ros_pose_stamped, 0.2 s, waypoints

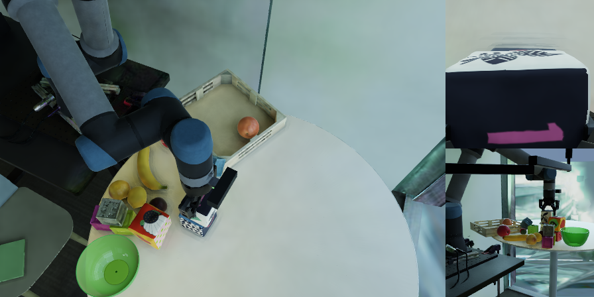R 604 -208 136, 0 0 -100, -6 -100 0, 65. Camera 802 -492 924, -23 49 -84, 90 43 0
pose: {position: {x: 0.6043, y: -0.2075, z: 0.1357}, orientation: {x: 1.000, y: -0.030, z: 0.000, w: 0.001}}
gripper: {position: 0.0652}

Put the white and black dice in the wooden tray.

pose: {position: {x: 0.6049, y: -0.2070, z: 0.1471}, orientation: {x: 1.000, y: -0.029, z: 0.001, w: 0.001}}
gripper: {position: 0.0252}
